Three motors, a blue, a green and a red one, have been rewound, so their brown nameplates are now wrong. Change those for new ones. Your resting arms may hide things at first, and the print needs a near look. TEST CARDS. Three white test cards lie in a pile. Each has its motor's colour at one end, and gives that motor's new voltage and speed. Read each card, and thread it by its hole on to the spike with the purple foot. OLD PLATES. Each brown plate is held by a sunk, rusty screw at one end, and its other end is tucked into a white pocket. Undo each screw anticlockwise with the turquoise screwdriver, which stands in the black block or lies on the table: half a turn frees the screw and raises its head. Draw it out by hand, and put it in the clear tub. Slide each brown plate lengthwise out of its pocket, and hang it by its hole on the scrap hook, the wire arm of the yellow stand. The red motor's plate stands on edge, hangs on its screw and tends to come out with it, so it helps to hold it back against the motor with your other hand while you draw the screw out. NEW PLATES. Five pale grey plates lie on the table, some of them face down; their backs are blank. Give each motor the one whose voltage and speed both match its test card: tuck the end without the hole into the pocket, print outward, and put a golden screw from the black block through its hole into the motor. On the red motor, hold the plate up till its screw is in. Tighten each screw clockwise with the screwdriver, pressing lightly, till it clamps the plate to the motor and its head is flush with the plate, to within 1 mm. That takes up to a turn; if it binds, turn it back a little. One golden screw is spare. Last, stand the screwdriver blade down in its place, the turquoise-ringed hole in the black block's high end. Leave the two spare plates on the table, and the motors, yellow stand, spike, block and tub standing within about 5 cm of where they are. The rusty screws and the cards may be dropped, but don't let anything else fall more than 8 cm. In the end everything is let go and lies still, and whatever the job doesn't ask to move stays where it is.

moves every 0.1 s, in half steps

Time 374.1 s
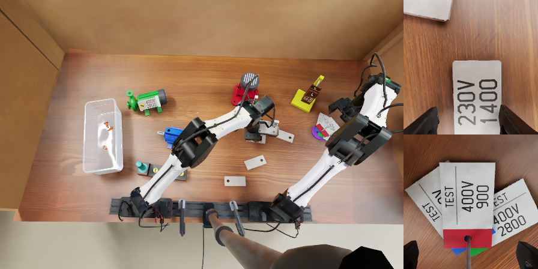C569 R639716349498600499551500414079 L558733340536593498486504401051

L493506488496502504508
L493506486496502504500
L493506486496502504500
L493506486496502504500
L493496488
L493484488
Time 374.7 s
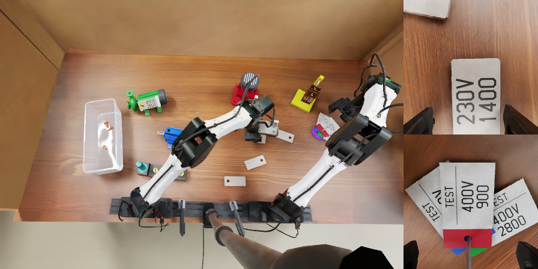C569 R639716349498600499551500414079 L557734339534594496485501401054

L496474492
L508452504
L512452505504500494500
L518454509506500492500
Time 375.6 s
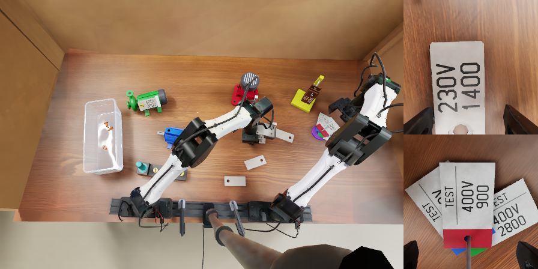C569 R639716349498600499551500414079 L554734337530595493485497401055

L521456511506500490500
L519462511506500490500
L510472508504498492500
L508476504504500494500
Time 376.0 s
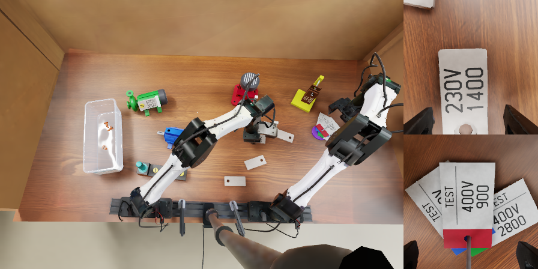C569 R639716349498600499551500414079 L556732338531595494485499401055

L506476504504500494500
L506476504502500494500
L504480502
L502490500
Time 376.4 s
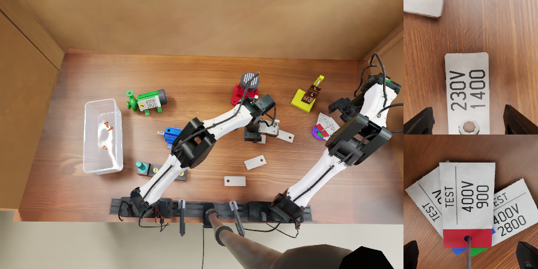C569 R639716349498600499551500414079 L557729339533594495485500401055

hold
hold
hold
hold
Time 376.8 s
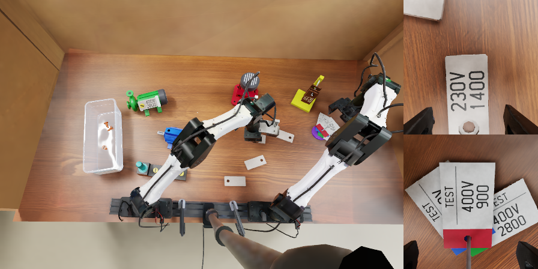C569 R639716349498600499551500414079 L557729338534594495484500401055

L498510500
L500518500
L498518498
L494526496
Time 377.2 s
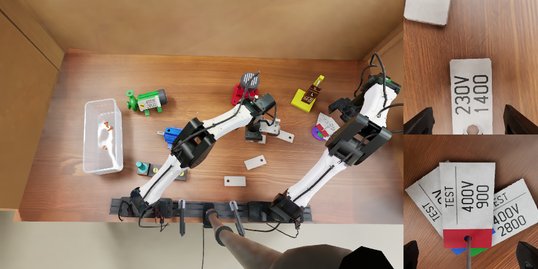C569 R639716349498600499551500414079 L558729339536593496484502401055

L492532494
L490534492498500506500
L490538490496500506500
L490540492496500506500
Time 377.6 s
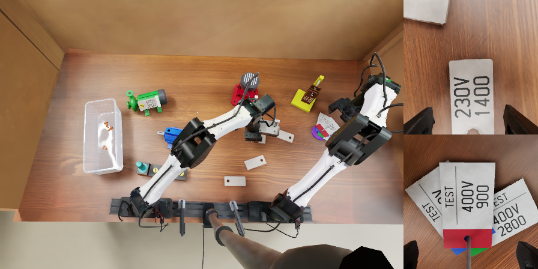C569 R639716349498600499551500414079 L558730339536593497484502401055

L492538492496500506500
L490536490496500506500
L490536490496500508500
L488534491494500508500
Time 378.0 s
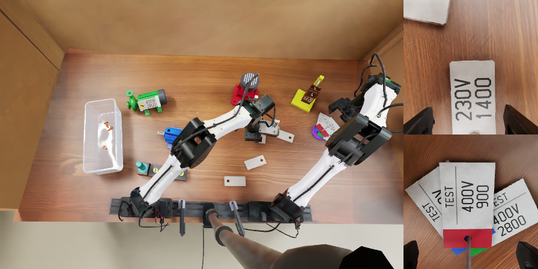C569 R639716349498600499551500414079 L558731339537593497484503401055

L490532490496500508500
L490530490496500508493
L490532490496500508493
L490530492496500508486
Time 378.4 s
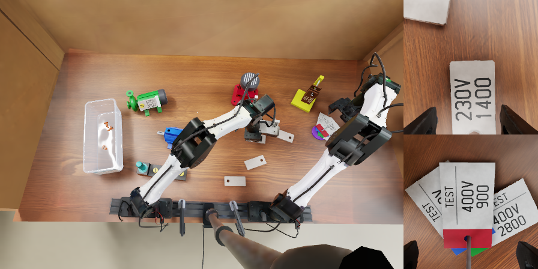C569 R639716349498600499551500414079 L558731339537593497484503401046

L490530492496500508486
L490528492496500506486
L492524494496500506486
L494516498498500504486
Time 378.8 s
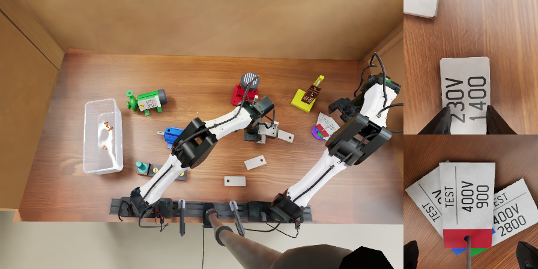C569 R639716349498600499551500414079 L557733338535594495484501401024

L498510502500498502486
L498508504500498502487
L496510504500498502490
L498508502500500502493
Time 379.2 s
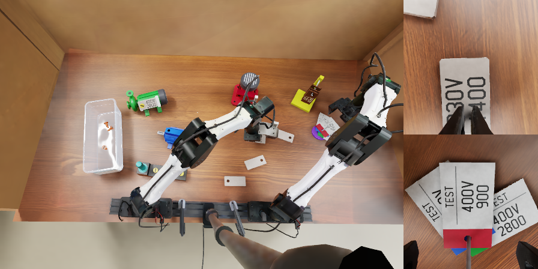C569 R639716349498600499551500414079 L557733338535594495484501401002

L498508502500500502495
L498508502
L498508500
L498508500
L498508500
L498506500
L498508500
L498506500
L498508500
L498506500
L498506500
L498506500
L498506500
L498506500
L498506500
L498508500
L498508500
L498508500500500500540
L498508500500500500540
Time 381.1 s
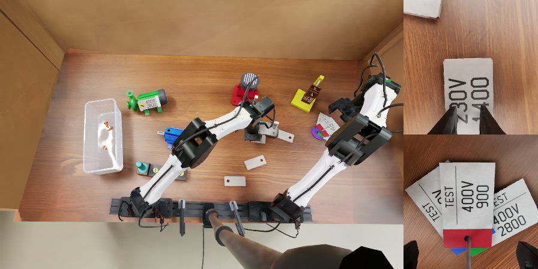C569 R639716349498600499551500414079 L558733339535594497485502401027

L496508496498500502539
L494510490496500502517
L496510490496500502508
L496502492
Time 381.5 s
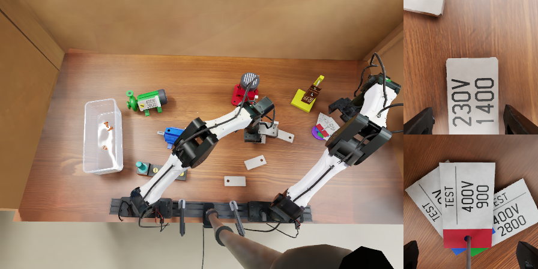C569 R639716349498600499551500414079 L558734339535594497485502401055

L496500492
L496500492
L496488494
L496478494
L496466496
L500456500
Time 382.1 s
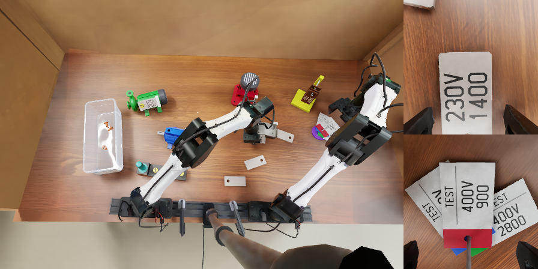C569 R639716349498600499551500414079 L556734338532595495485499401055

L506456504
L510456508504500494500
L513456511506500492500
L517456511506500490500
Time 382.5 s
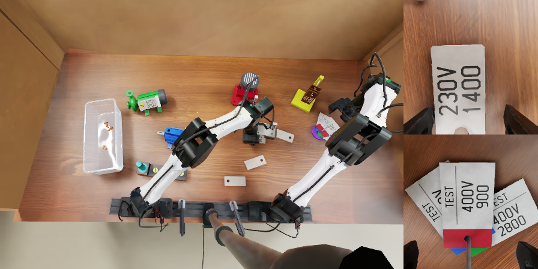C569 R639716349498600499551500414079 L555734337530595493485498401055

L517456513506500490500
L515458511506500490500
L517460511506500490500
L512464509506500492500
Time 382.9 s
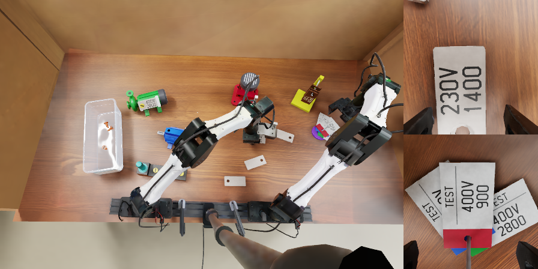C569 R639716349498600499551500414079 L555733338530595494485498401055

L512464507506500492500
L508470506504500494500
L508472506504500494500
L508474504504500494500
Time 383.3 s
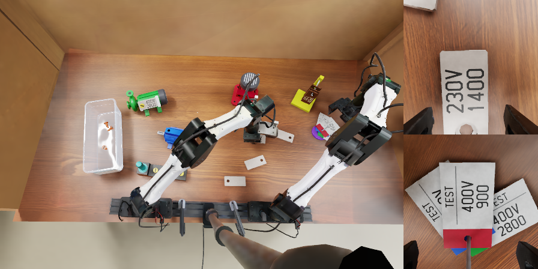C569 R639716349498600499551500414079 L556732338532595495485499401055

L506482502
L504492502
hold
L498506498
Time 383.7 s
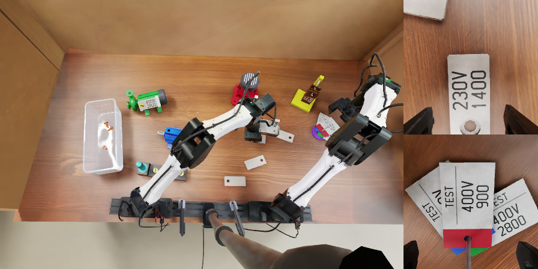C569 R639716349498600499551500414079 L557729339534594496485501401055

L498506498
L500506498
L498506496
L498506498
L498506498
L498506498
L498506496
L498514498
L498522498
L496522496
L492528492496500504500
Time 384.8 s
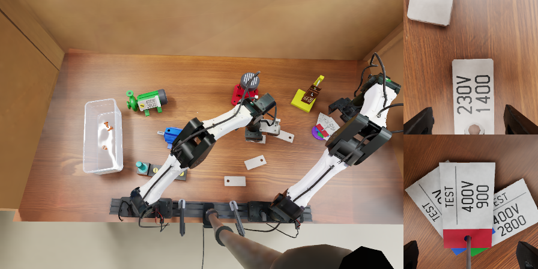C569 R639716349498600499551500414079 L558728339536593497485503401055

L492534490496500506500
L492534492496500506500
L490538490494500506500
L490544490494500506500
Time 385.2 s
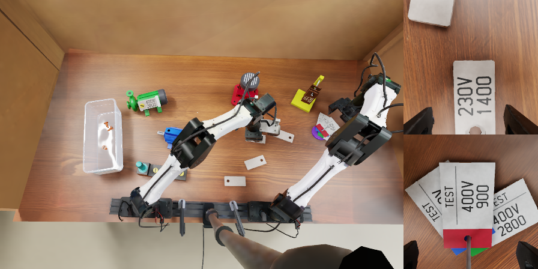C569 R639716349498600499551500414079 L558729340536593498485503401055

L489546488494500506500
L487544489494500508500
L485542489494500508500
L487540489494500508500
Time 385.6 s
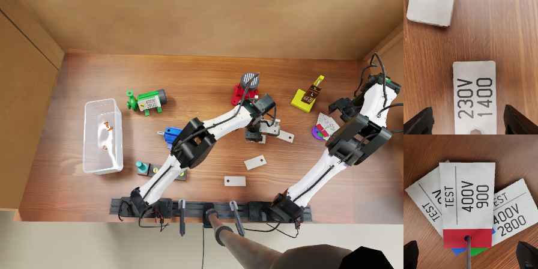C569 R639716349498600499551500414079 L558730340537593498485504401055

L487540489494500508500
L487538489494500508500
L490536490494500508500
L492530492496500506500
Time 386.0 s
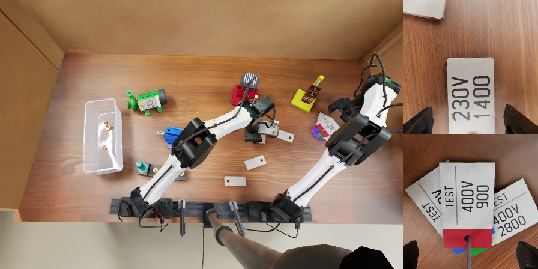C569 R639716349498600499551500414079 L557733339535594496485502401055

L494518494
L498504498
hold
hold
L500500500500502500493
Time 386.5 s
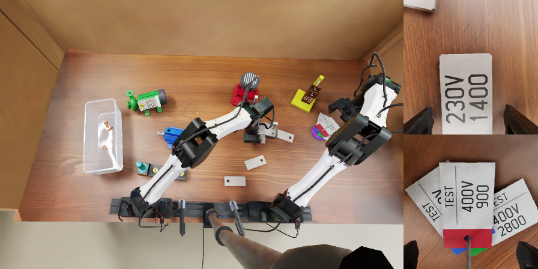C569 R639716349498600499551500414079 L557734338534594495485500401054

L500500500500502500493
L500500500500502500486
L500500500500500500486
L500500500500500500489
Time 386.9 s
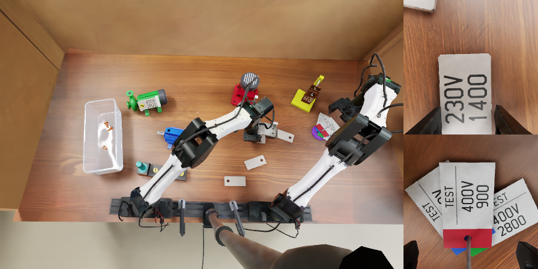C569 R639716349498600499551500414079 L557734338534594495485500401040

L500500500500500500493
L500500500500500500493
L500500500500500500494
L500500500500500500504
hold
L500500500500500500490
hold
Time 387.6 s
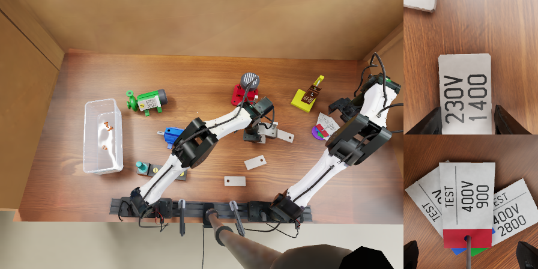C569 R639716349498600499551500414079 L557734338534594495485500401040

L498472500
L496446500
L472434503
L455424512506502494490
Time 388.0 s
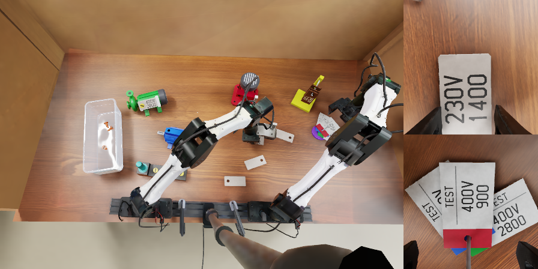C569 R639716349498600499551500414079 L554734336530595492485497401040

L437414513508502494490
L425408522510502492490
L421410524510502490490
L419418520508504490490
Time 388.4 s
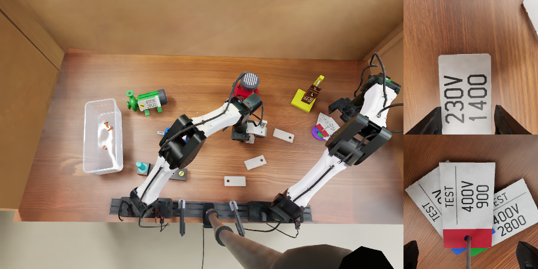C569 R639716349498600499551500414079 L541726336528596492485497401040

L449434515508504490490
L451434512508504490490
L440434507506504492490
L424428510506504490490
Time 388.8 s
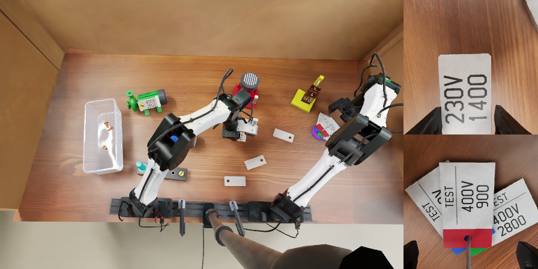C569 R639716349498600499551500414079 L533723336528596492484497401040

L445434513508502490490
L444436509508504490490
L436440501506506492490
L422436502504504492490
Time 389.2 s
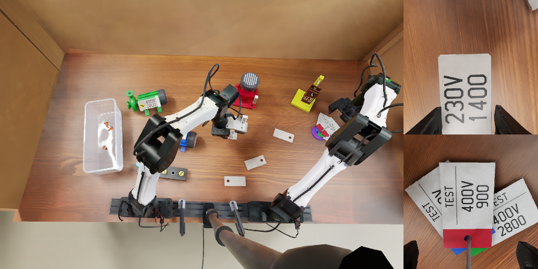C569 R639716349498600499551500414079 L523718337529595493483497401040

L442440509506504492490
L444440507508504492490
L438444499506506492490
L420438498506504494490
